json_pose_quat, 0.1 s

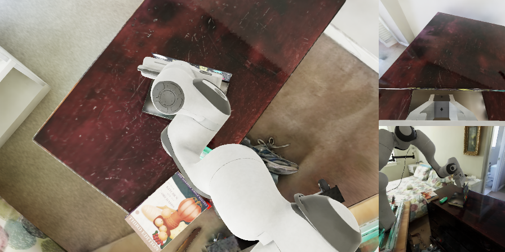R 661 153 153, 36 -28 -89, -62 -78 0, 0. Camera 375 269 1340, 12 -5 -99, -41 -91 0
{"arm": {"position": [0.661, 0.153, 0.153], "rotation": [0.076, 0.917, -0.322, 0.222], "gripper": 0.000}}

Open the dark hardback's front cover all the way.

{"arm": {"position": [0.705, 0.121, 0.137], "rotation": [0.076, 0.918, -0.321, 0.220]}}
